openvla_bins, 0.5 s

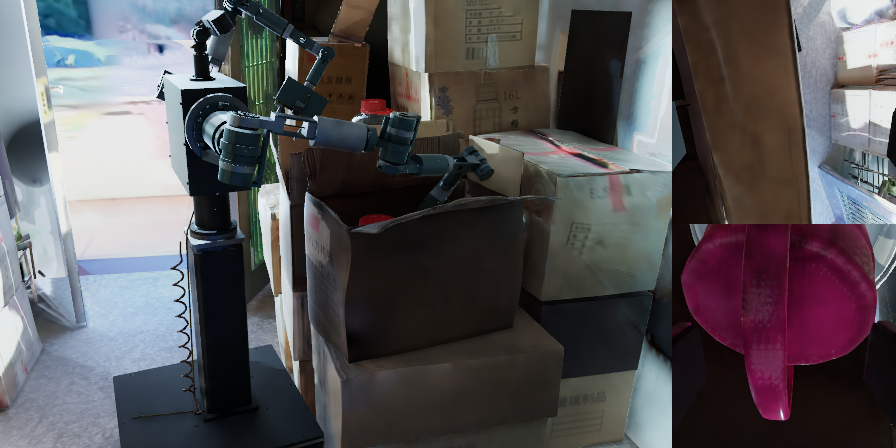R 247 -3 1837, -39 66 64, -49 44 -75, 63. L -166 -303 1991, -49 87 2, -85 -47 -23, 80. Camera 1468, 0 -94 -34

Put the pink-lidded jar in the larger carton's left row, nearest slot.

126 129 130 128 128 128 0 128 128 128 128 128 128 255
